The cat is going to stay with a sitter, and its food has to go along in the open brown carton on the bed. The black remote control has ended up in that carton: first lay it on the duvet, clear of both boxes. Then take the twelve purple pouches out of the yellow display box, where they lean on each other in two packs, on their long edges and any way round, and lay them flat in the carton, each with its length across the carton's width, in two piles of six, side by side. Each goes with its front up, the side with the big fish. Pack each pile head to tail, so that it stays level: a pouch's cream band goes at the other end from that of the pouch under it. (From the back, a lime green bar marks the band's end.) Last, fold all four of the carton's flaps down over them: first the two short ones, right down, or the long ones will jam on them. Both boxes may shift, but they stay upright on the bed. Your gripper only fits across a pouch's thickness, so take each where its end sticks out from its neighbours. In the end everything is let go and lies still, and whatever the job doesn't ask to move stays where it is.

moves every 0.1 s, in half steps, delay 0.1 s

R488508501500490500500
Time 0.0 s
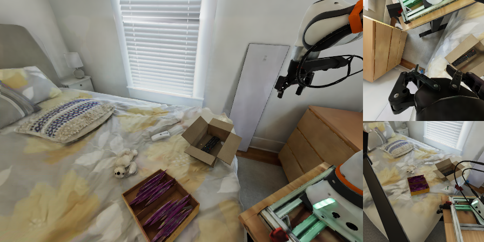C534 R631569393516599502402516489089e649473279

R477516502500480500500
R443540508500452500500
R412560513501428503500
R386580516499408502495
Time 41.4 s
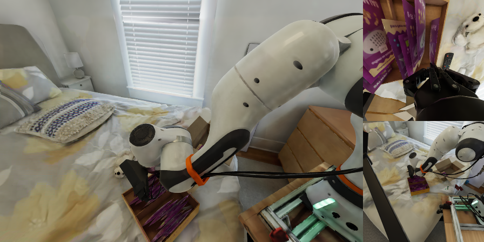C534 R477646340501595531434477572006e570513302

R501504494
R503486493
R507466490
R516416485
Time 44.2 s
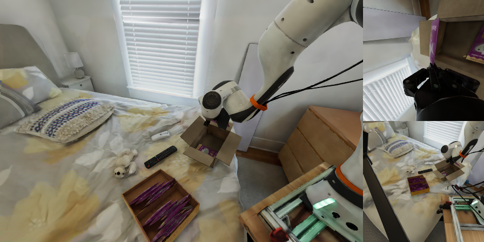C534 R549619420521568570462572442006e596487326

R503504495502496505494
R503496499502496505494
R506494501502498505494
R506494501502498505494
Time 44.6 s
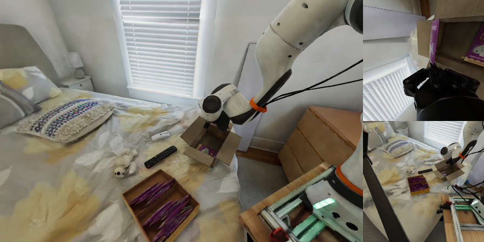C534 R548621419520568571463572441006e594488327

R507494499
R506496496
R507496495
R508496493
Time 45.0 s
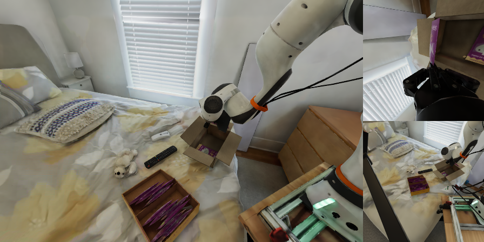C534 R548621420518567571462572442006e595488327

R508494493
R505496494
R504496497
hold
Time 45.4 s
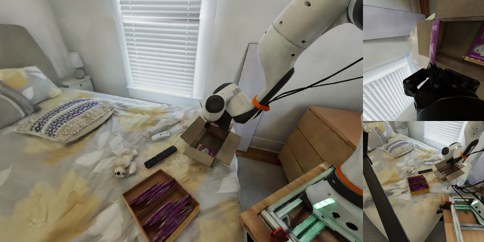C534 R549621419518568571462571441006e596488327

hold
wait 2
R496512505506502496494
R492524507510504494494
R493550510510504494494
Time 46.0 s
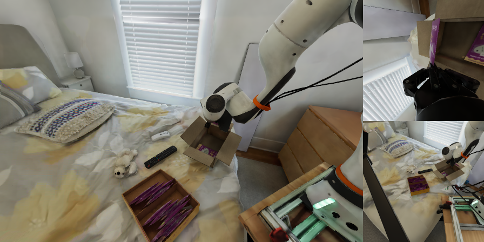C534 R550621419518568571461571442006e595488327

R492576512510504494494
R489598517510504494494
R488612521509504495494
R484614519508502497494
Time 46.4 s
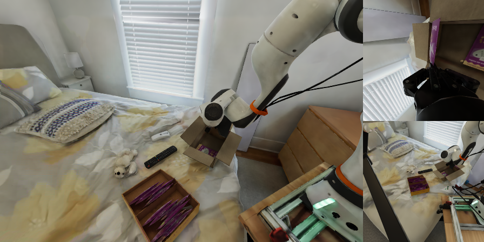C534 R551629418521566572462573443006e591492328

R481614517507500499494
R480594513
R480572508
R479548507
